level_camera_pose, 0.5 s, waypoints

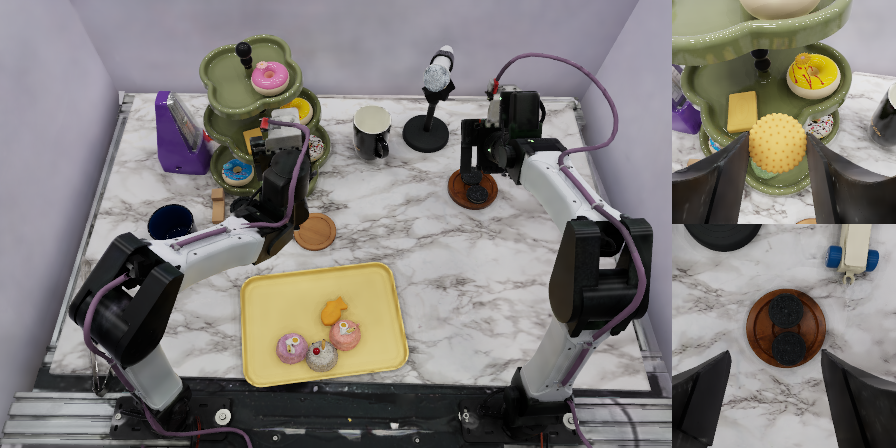R 297 823 639, -3 71 71, 100 0 4, 74. L -103 745 611, -18 9 98, 98 0 19, 45. Camera 955, 0 86 51, 100 0 0
R574706410497571571600500504074 L474686403482509598598500519045

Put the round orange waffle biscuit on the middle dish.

R574706410497571571600500505075 L472689413482510598598500518000
